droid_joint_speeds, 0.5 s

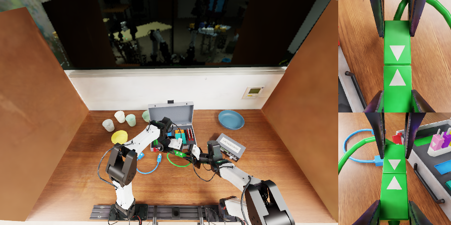R joints 12 75 26 7 -49 -37, 264 -60 120, 31 85 -43, 94 -33 3, 24. L joints -28 106 86 -63 29 81, 289 9 130, -17 -48 -86, -94 33 0, 24. Camera -75 20 878, 68 2 -74, 1 -100 -2

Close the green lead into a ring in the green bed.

[0.00, 0.01, 0.01, -0.01, -0.02, -0.01, 0.53, 0.00, 0.00, 0.00, 0.00, 0.02, -0.01, 1.00]
